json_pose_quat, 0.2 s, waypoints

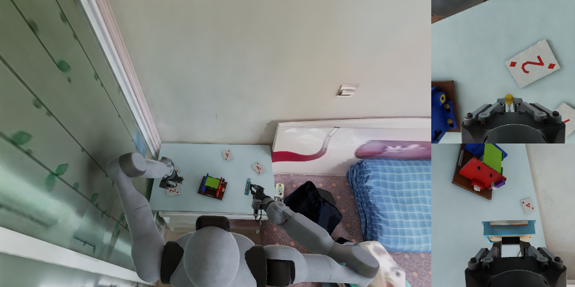R 444 -195 146, 71 29 -64, 69 -13 71, 31. L 509 241 43, 17 -15 -97, 29 95 -10, 13. Camera -103 -24 1396, 56 3 -83, 3 -100 -2
{"right": {"position": [0.444, -0.195, 0.146], "rotation": [0.165, 0.642, 0.638, 0.391], "gripper": 0.031}, "left": {"position": [0.509, 0.241, 0.043], "rotation": [0.097, 0.143, 0.983, -0.063], "gripper": 0.013}}

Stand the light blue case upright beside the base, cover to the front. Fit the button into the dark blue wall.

{"right": {"position": [0.448, -0.191, 0.152], "rotation": [0.138, 0.693, 0.580, 0.404], "gripper": 0.016}, "left": {"position": [0.511, 0.245, 0.043], "rotation": [0.082, 0.218, 0.969, -0.078], "gripper": 0.001}}
